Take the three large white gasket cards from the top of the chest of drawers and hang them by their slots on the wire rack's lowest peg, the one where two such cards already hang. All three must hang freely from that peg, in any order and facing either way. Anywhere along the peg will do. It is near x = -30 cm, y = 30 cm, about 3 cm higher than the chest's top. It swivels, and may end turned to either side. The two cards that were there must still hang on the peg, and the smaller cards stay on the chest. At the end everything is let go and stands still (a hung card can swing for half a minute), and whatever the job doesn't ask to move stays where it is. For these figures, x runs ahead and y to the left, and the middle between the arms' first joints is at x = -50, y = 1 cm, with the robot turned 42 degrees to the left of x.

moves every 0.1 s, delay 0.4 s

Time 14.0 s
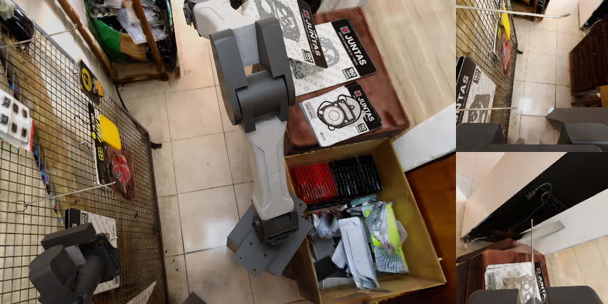C572 R511646402541543581570429502002 L434689252498578562595482525020

R472491449476492549498 L532440567516495451505
R473497450473492549498 L527434561514499450508
R474498451472492549498 L522430556512501449506
R479500455472493549498 L514429548509505448509
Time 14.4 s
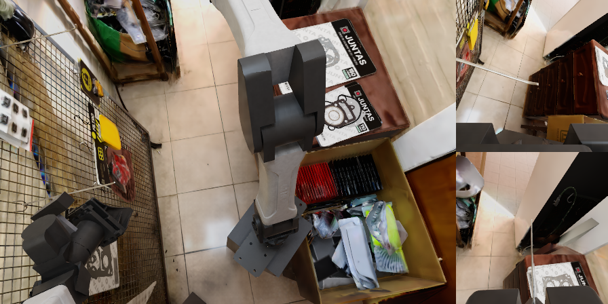C572 R503625391506561579596475512002 L442677278519559578572438530029

R483501459472494549498 L506428541506507447506
R492505464471496550498 L496432530502511449510
R498511469471497550498 L485435521499513451506
R508524473469499550498 L483449510497512460506
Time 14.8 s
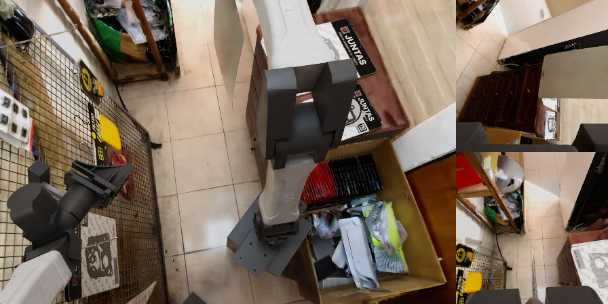C572 R500623378471572563596522518002 L446659298538534586534409521039

R515534477468500551498 L486463502496511469500
R522542480469503551498 L498479496496510481500
R527542481471505550498 L504489495497508489500
R521530485478505542498 L506495495499506494500
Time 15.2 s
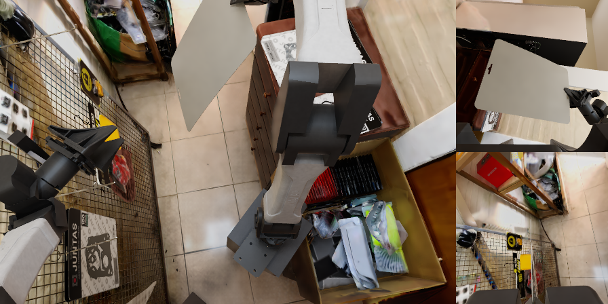C572 R503622371444566551580559511002 L442643309552512584495402517048

R514517490485504534498 L505498496500504497500
R503504494492502524498 L504499498500503498500
R496498497495500517498 L503501498
R494498499495500513498 L503501499
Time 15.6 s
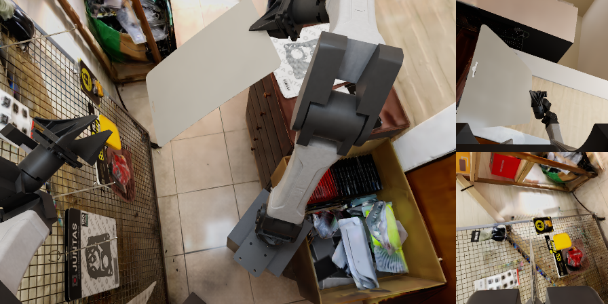C572 R515638365420546539543589483002 L439636309559504580477405522049

R495501499494500510498 L502501499
R496503499493500509498
R496504498493500509498
R497504499493501508498
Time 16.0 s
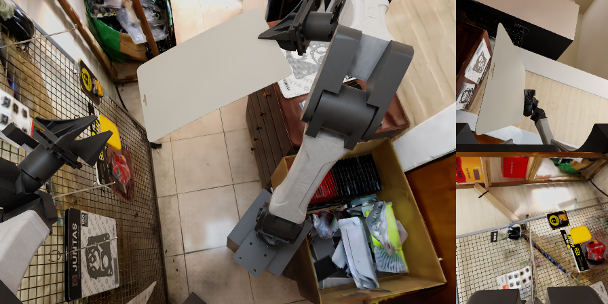C572 R517638364416536540531593482002 L439636309561503579475406523049

R498504498494501506498
R499502499496500503498
hold
hold
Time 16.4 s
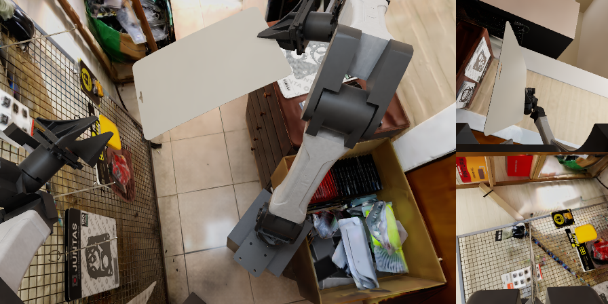C572 R516638364414533540527594480002 L439636309561503579475406523049

R501498501
R501497501
R501497501
hold
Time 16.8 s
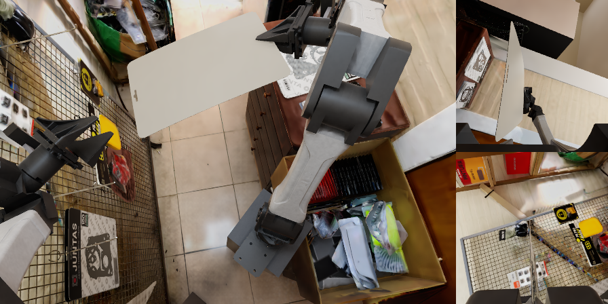C572 R516639363413531538522594474002 L439636309562503579475406523049

hold
hold
hold
hold
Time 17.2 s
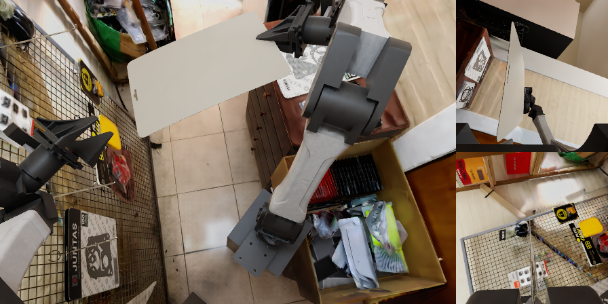C572 R516639363413531538523594475002 L439636309562503579475406523049

L502512503501500501500
L505524505502500501500
L512539515503500501500
L519548523503500501500
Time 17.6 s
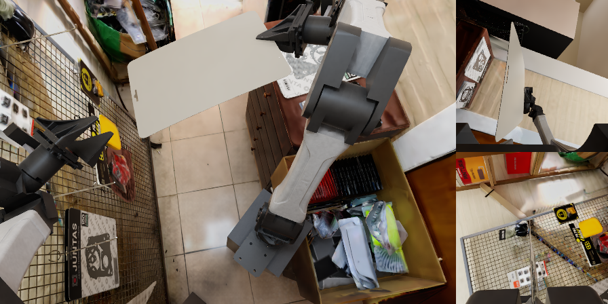C572 R516639363413531538523594476002 L439636309562503579475406523049

L529533533503500501500
L534513539503500501500
L531494540504499502500
L525489538504497501500
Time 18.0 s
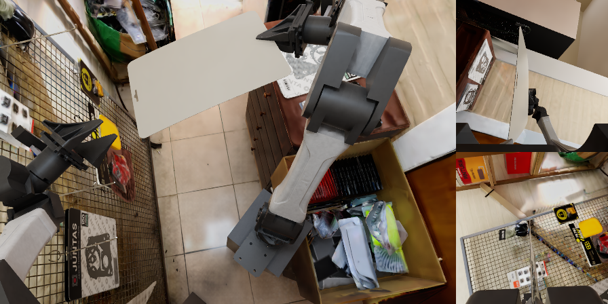C572 R516639363413531538523594476002 L441646311562503578476406522049

L515497528500496500500
L508508520496496498500
L502514512494496497500
L500513508494497497500
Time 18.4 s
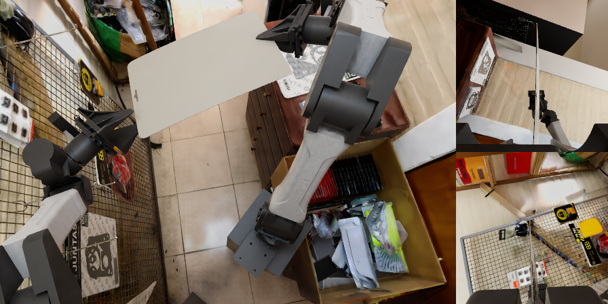C572 R516639363413531538523594476002 L453648323565499576479404517049

L500509505495498498500
L501506504496499498500
L501505503497499498460
L501505503497499499460
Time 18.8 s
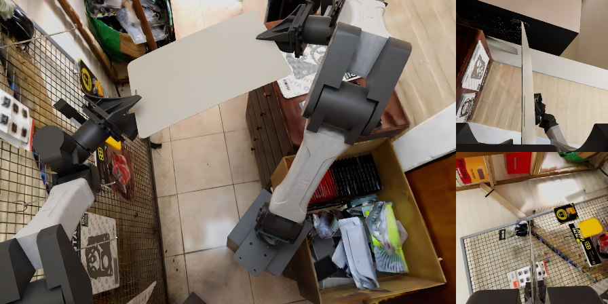C572 R516639363413531538523594476002 L454648327563499578479404516049

L501506502497499499464
L502504502498499499486
L502503501
L502503501
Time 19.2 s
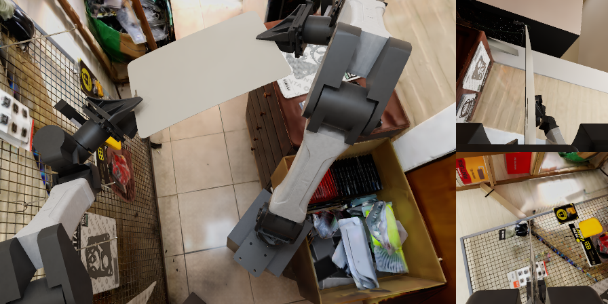C572 R516639363413531538523594476002 L454649327563500578478404517026

L502503501
L502503501
L502503501
L501502501
L501502500
hold
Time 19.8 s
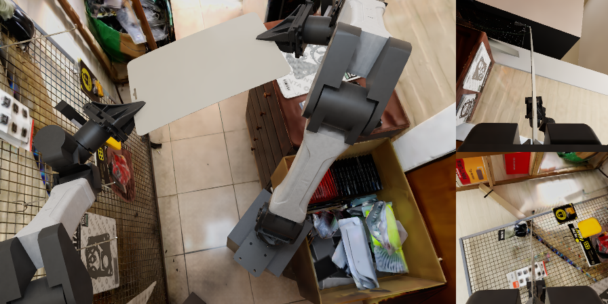C572 R516639363413532538524594475002 L454649328562501579478404518004

hold
R499499500501500501528
R499499500501500501528
R499499500501500500523
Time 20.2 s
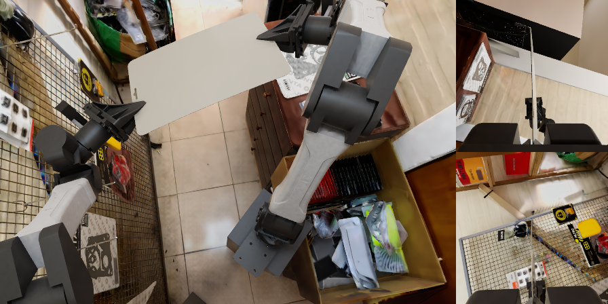C572 R516639363413532538524594475002 L454650328562501579477404518004

L499497498
L496494497
L496493497
L496493498
R510500503500501499500 L498494498
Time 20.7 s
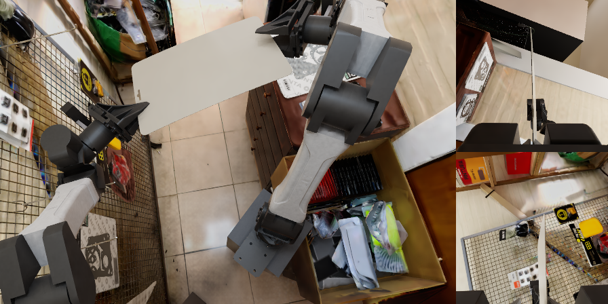C572 R516638363413531538523594475031 L456652329561502579476405521004

R521498506500502499500 L499494498
R534496510509502494509 L500494498
R547499512518502489509 L500495499
R532512507526497483505 L507501494501500506497
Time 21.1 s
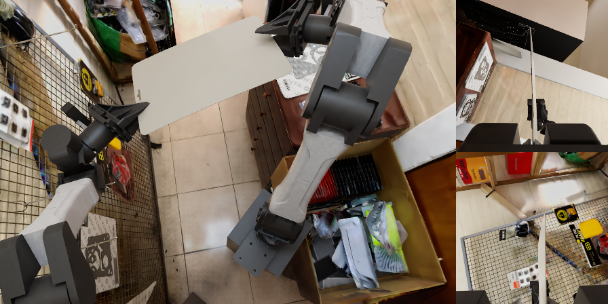C572 R516638363413531539523594476030 L456652329561502579476405521004

R511525501531492479500 L513504489501499510497
R481543495532484477500 L524514477502495523497
R460552492534478474500 L529513471505491534496
R451557492533474474500 L527516465507491544496
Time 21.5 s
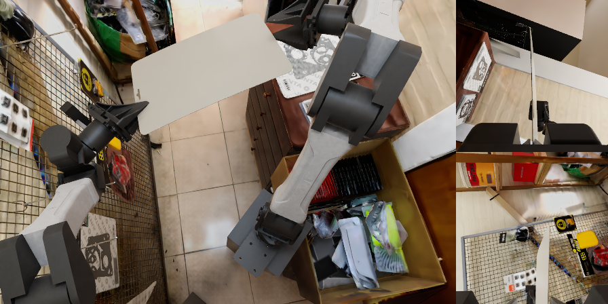C572 R527633366417531546531595492040 L456652328561502579477405520004

R450561491532474475500 L519522464509492550496
R454562487529475478500 L500534462507493551496
R456562482527476480500 L484546458503492551496
R459559477525476482500 L473551456499495548496
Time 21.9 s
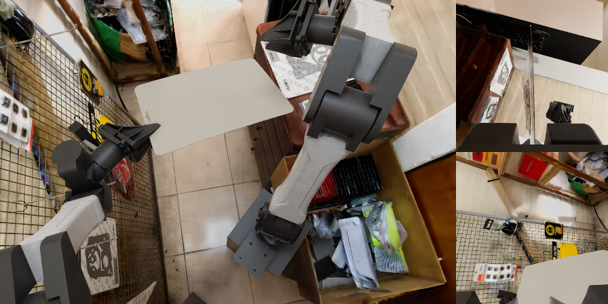C572 R517644362414533540543588521039 L462662317556517581495403525005

R459557474525475483500 L467549455497497545496
R462555469524475484500 L463543456496500540496
R464555465523474486500 L460538456496502537496
R468553460522474487500 L458536456495504531496
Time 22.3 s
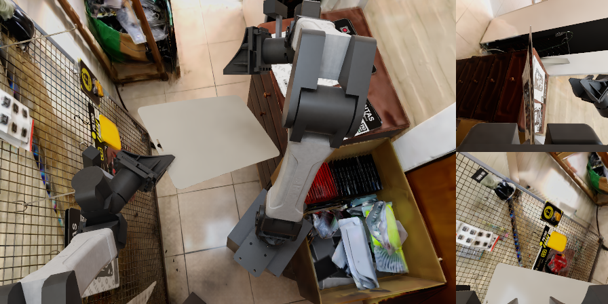C572 R495663351410540520544570557039 L466676298538541583543413524005

R471552457522473488500 L458535455494506527497
R476551452523472488500 L462535453494508521497
R479551450523471489500 L465537451493509516497
R486549447525469490500 L472539449494510508497
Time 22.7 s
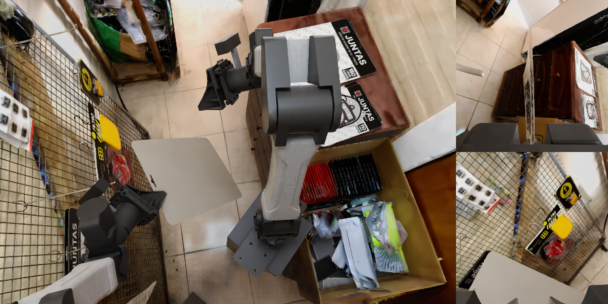C572 R479678336411547500529555578039 L457692280523559577570435529004

R490546446526468491500 L480541447494511500497
R498543447527466492500 L491532457497511495497
R502540448529465493500 L498520471501510493497
R505531467526472496500 L503506489504509495497
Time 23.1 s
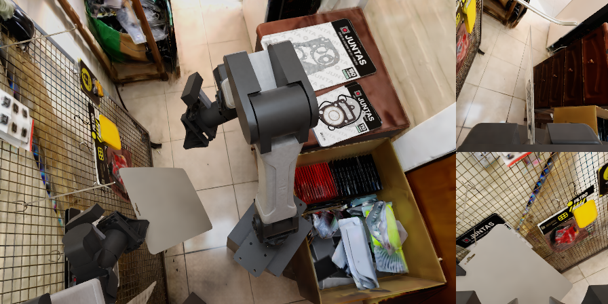C572 R470692314419554480504539592039 L445704264515569571581451531004

R506523482523479498500 L506500499505508496497
R503514503517489499500 L506498503504506497497
R501510512513495499500 L506499503503504498497
R501507513509498499500 L505500503502503498497
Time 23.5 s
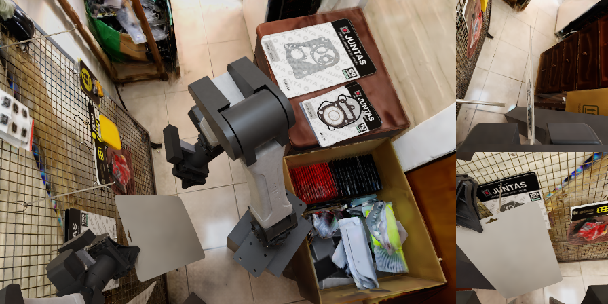C572 R469702292431563465474524593039 L440713251520573566580449531004

R503506510507499498500 L504500502501502498497
R504506507505499497500 L502500502
R505506505504499497500 L501500503
R504505504502499497500 L500500503
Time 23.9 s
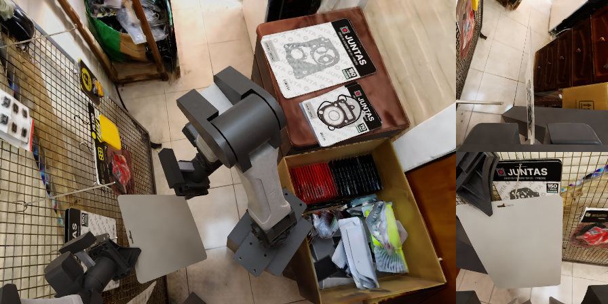C572 R469705289435567464462512592039 L441713251524571567581447527004

R503504502 L499500502
R502503500
R502503499
R502503497
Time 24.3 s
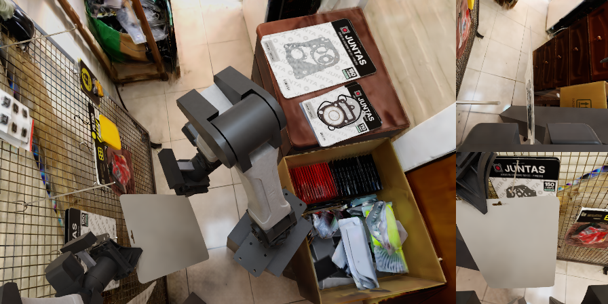C572 R470705290435568466461508592039 L442713251526570567580446525004

R502502497
R502502496
R501501498
hold
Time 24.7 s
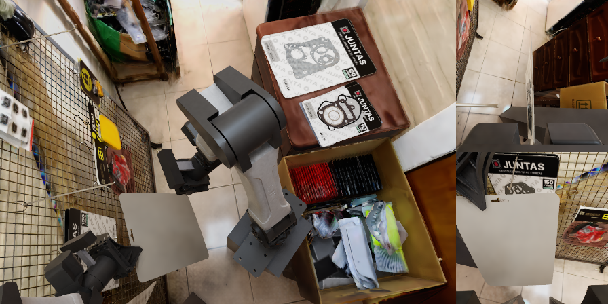C572 R470706291436570467461507592039 L441713251526569567580446525004

hold
hold
hold
hold
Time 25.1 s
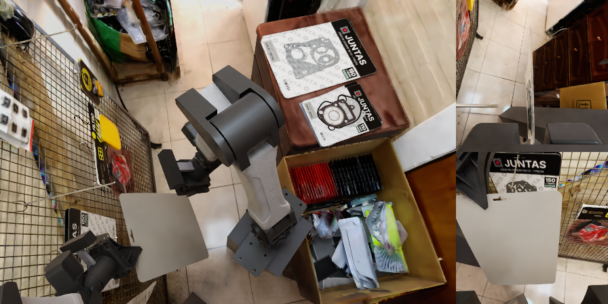C572 R470706290437570466461509592039 L441713251526569567580446525004

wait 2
L496498500
L492497501
L484494501
L477491502
L478492501
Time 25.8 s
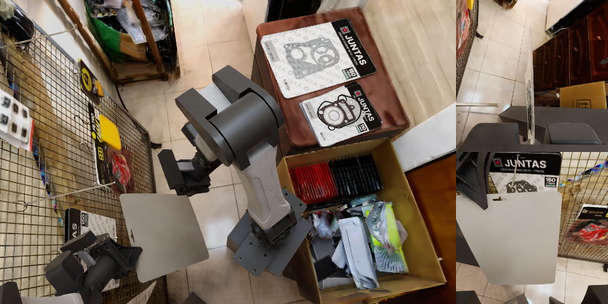C572 R470706291437570466461509592039 L441713251526570567580446525004

L484494500
L492495500
L497496499
L498496500
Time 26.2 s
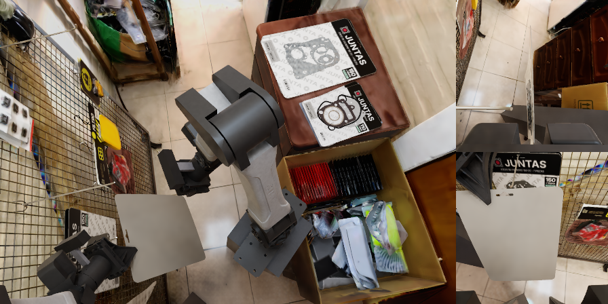C572 R470706291437570466461509592039 L436713251525570566580446527004

L498496501
L498495502
L498495502
L498495502
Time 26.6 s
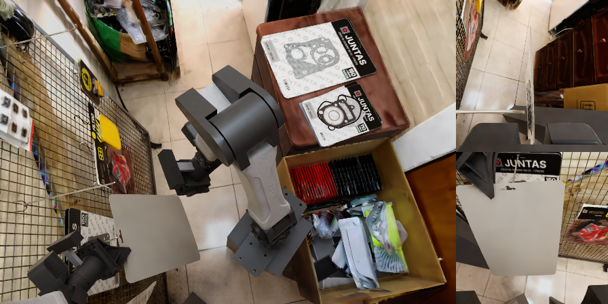C572 R470706291437570466461509592039 L434713251526571566580446526004

L498496502
L498496502
L498496503
L498497502
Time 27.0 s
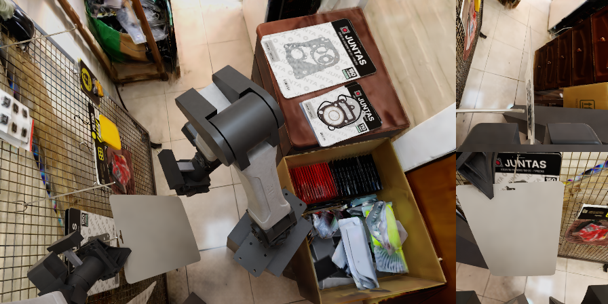C572 R470706291437570466461509592039 L434713250527570566580446525004

L498497502
L499499501
hold
hold
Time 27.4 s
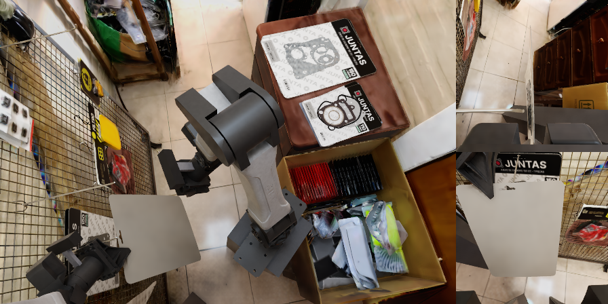C572 R470706290437570466461509591039 L434712251527570566580445525004

hold
R501502510503503498500 L499501500
R501503521505505497500
R505507545509510492500 L497502500
R510510567514515488500 L495503499
R518511579516519484500 L495504498
R526510579516521481500 L496506497
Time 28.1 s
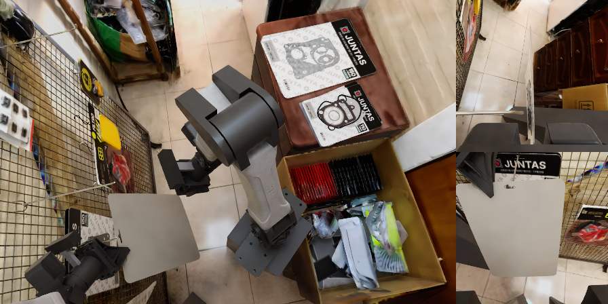C572 R470706292437570467461508592039 L433712251527569567580446525004

R535509574514522479500 L499508495
R541508572513523479500 L500509494
R547505569512524479500 L501513493
R551503567511524478500 L501516492497500498497
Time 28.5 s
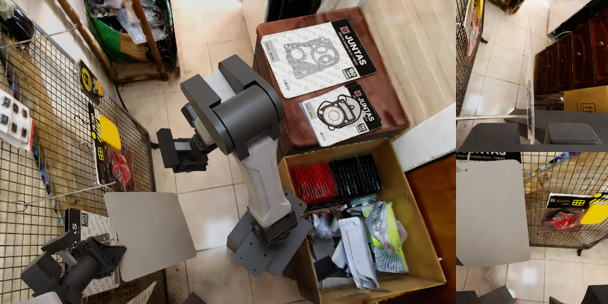C572 R470708315439578489476495597039 L430711252525569568581447524004

R555499564511525478500 L501517492497500499497
R558496562511525479500 L500516492496499500497
R563493557510526479500 L498514492496498500497
R566492553509526479500 L497513493496498501497
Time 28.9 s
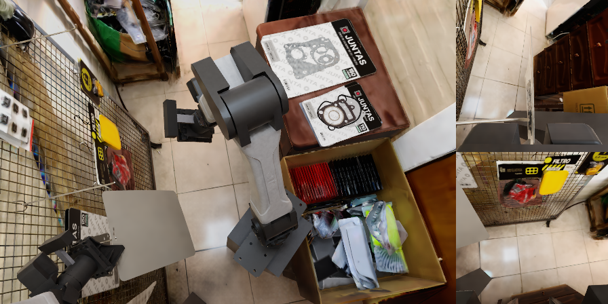C572 R479709340452587514497482598039 L430711252527567569581445522004

R569489549509527479500 L497513493497498501497
R571486545509527479500 L497513493496498501497
R575483540508528480500 L497513493496498501497
R577481536508529480500 L498510494497498501497
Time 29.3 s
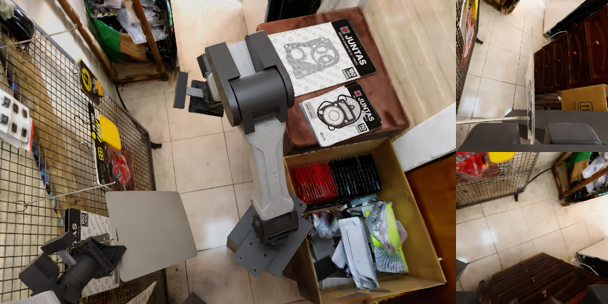C572 R494706362472589536516467593039 L431712252529567569580444521004

R579479530508529480500 L498505498
R580477526507530480500
R579477518506529480500
R578475514506529481500
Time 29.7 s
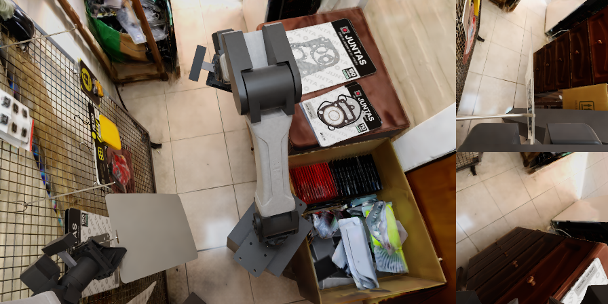C572 R513700379498586551532452582039 L430715250528569567580444524004

R564480504504524484500
R549486498502519487500
R529495492499512491500
R516501491497508494500
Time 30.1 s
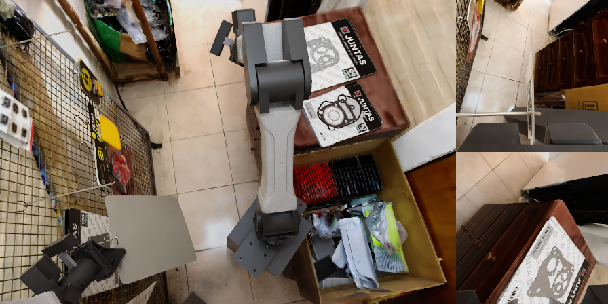C572 R533693390523579557542439567039 L430715250527569567580445525004

R509504491496505496500
R507503492496504497500
R506502493497503497500
R505502494497503497500
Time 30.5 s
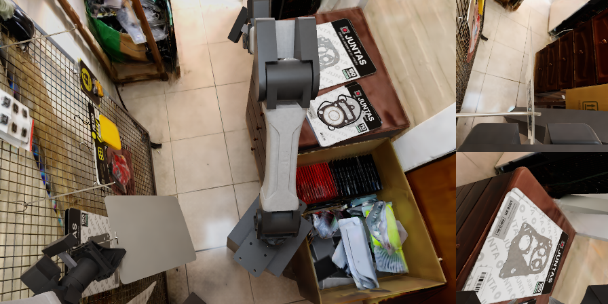C572 R546687393540572556546431556039 L430716250527569567580445525004

R505502495498502498500
R503502496
R502501497
R501501498
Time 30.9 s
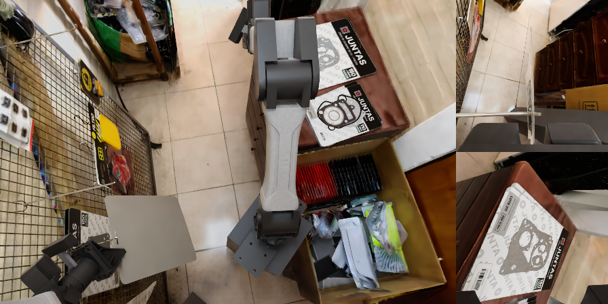C572 R547688391543572554545431556039 L430716250527569567580445525004

hold
hold
R507508503 L499501499499500503497
R512514506 L497503498497500506497
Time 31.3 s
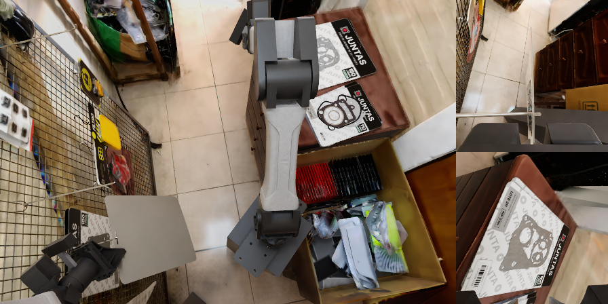C572 R548688391544572553545431557039 L430716250527569567580445524004

R526529515 L491506496494500514497
R537538525 L485508494491501522497
R542543535503498501500 L476507491487501531497
R543543538504497501500 L466503489484501537497
R531533535504495501500 L457500486485500536497
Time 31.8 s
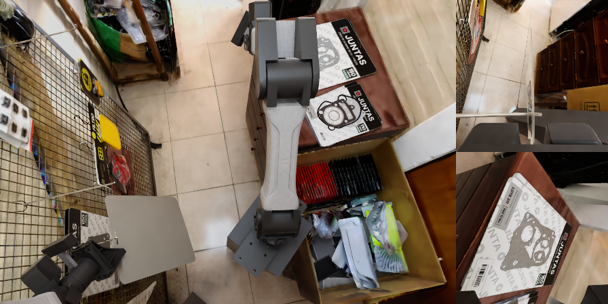C572 R550691390545573551546432557039 L429716250524570567581448525004

R519524530505494501500 L452499483486499531497
R506515523504494501500 L454497483490499522497
R499512520505494501500 L459496484492500515497
R496508517504495501500 L467496486494499510497
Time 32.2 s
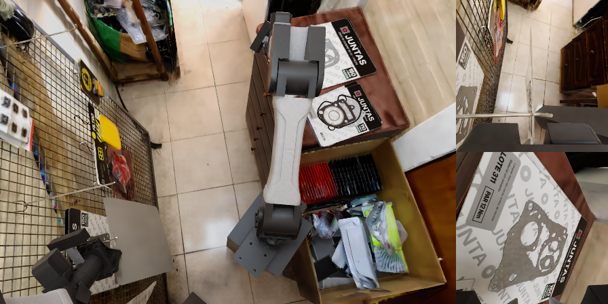C572 R567710397547574547548433557039 L424719249503582558594477527004

R495506514504495501500 L477497489494500507497
R492503509503496501500 L488497491495501504497
R490504503503496501500 L494497493495501503497
R481504498502496501500 L495497493496500502497
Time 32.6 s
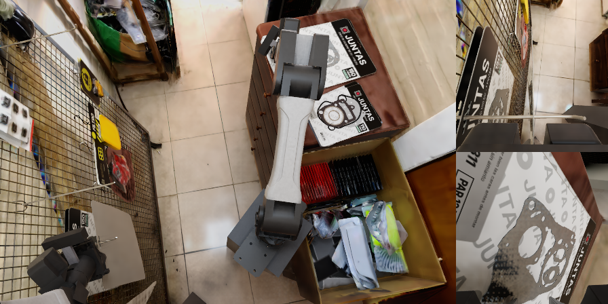C572 R571715399547574548548433557039 L414719246490583554596493528004

R473504494501496501500 L496498493496500501497
R462504491499496502500 L496498494496500501497
R454504491498496503500 L496497494496500501497
R450503492498496505500 L496498494496500501497
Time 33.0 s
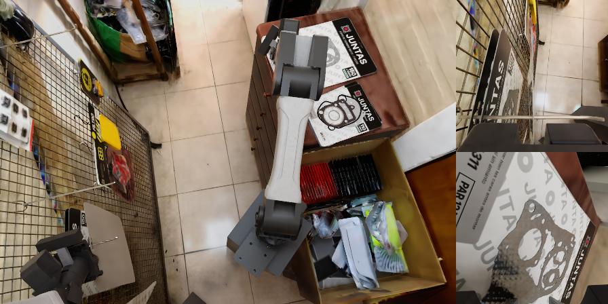C572 R571716401548571551546430554039 L410719245487584553596497528004

R449502493499497505500 L497498495497500501497
R459486501503497505500 L498499498498500501514
R469470510506497505500 L499499500500500501511
R467456524511495501500 L500499501500500500510
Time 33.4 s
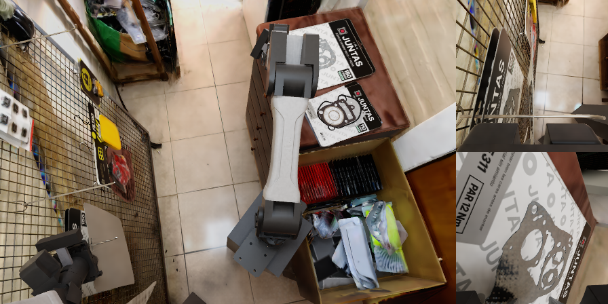C572 R564716399550570552544428554038 L410719244487585552596498528004

R461442540517493497500
R448436549524491491506 L502493499
R435433555529489488506 L503487496
R424437551532489485507 L505471490
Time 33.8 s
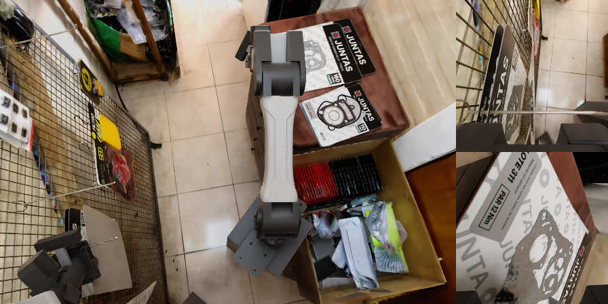C572 R552715398547570553543429555038 L409718243486586550596500528016

R421445542533491485500 L508461483
R425473521533495485507 L525457483499500498500
R431500500530499485505 L541460488500500497500
R452528478525502485508 L559469494499500496500
